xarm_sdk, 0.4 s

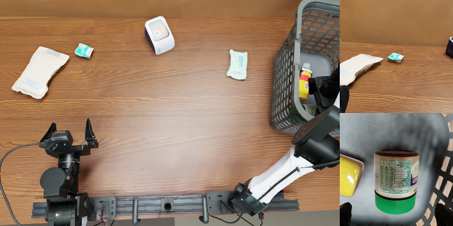R 303 -530 140, -12 -10 -99, -99 4 12, 81. L 244 259 191, 99 6 -9, 6 -100 3, 98. Camera 50 -2 903, 30 -4 -95, -5 -100 3
right.set_servo_cartesian([302.9, -530.2, 140.2, 173.2, -6.1, -91.8])
right.set_gripper_position(700)
left.set_servo_cartesian([244.0, 259.0, 190.5, 164.0, -84.5, 19.4])
left.set_gripper_position(847)

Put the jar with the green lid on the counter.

right.set_servo_cartesian([293.0, -528.4, 92.8, 173.2, -6.0, -92.1])
right.set_gripper_position(690)
left.set_servo_cartesian([244.0, 259.0, 190.6, 163.9, -84.6, 19.4])
